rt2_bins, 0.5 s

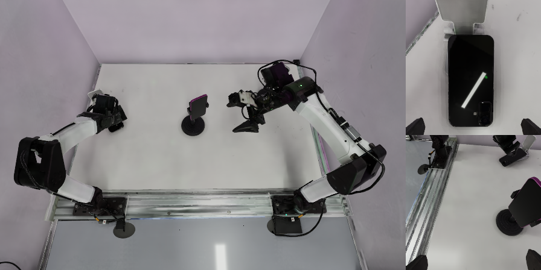R 241 -126 299, -8 80 -59, 99 11 1, 95. L 375 400 90, 55 29 -78, 47 -88 1, 95. Camera -150 -24 948, 45 1 -89, -1 -100 -1

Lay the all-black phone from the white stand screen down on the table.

0 128 128 128 128 128 128 0 127 128 128 128 128 129 0
